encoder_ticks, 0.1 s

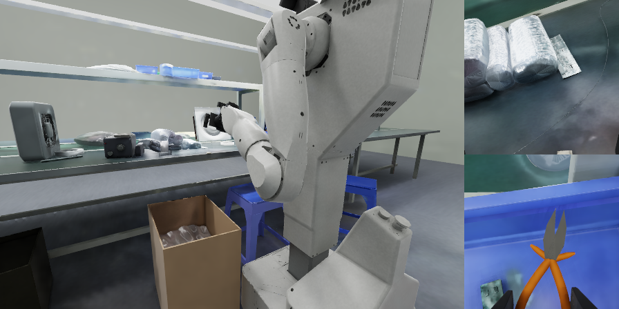R joints -65 -57 78 79 -98 -30 -22, 790 -372 91, 70 7 -71, 3 -100 -7, 34. L joints -26 16 2 -141 -3 45 1, 443 259 144, 94 3 -35, -8 -95 -30, 90. Camera -498 652 206, 86 -47 -20, -48 -88 0
1307,1394,2933,2946,932,1702,1796,34,1749,2230,2065,447,2013,2559,2060,90

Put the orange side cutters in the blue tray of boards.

1319,1394,2942,2939,941,1716,1803,20,1749,2230,2065,447,2013,2559,2060,89
